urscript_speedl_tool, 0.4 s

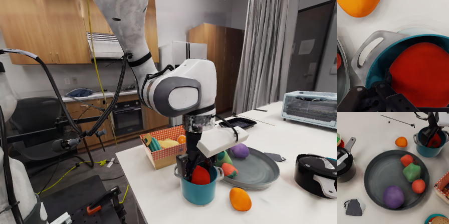R 77 317 359, 1 100 -1, -87 0 -48, 67. Camera 374, -1 27 96, 100 5 0

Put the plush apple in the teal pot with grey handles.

speedl(in_tool([0.000, 0.000, 0.000, 0.00, 0.00, 0.00]), a=5)
rq_move(176)
